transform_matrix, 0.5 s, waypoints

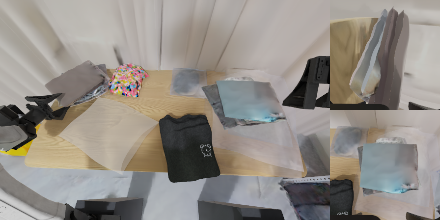R 303 -290 302, 65 1 -76, 0 -100 0, 73. L 448 534 75, 96 -13 -23, 24 3 97, 73. Camera 98 46 571, 54 2 -84, 4 -100 0
right matrix: 0.759 0.005 0.651 0.303 0.001 -1.000 0.006 -0.290 0.651 -0.004 -0.759 0.302; gripper: 0.073
left matrix: 0.121 0.238 0.964 0.448 0.991 0.028 -0.132 0.534 -0.059 0.971 -0.232 0.075; gripper: 0.073

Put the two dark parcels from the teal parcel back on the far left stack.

right matrix: 0.760 0.004 0.650 0.303 0.000 -1.000 0.006 -0.291 0.650 -0.004 -0.760 0.302
left matrix: 0.135 0.204 0.970 0.452 0.991 -0.003 -0.137 0.536 -0.025 0.979 -0.202 0.084; gripper: 0.074
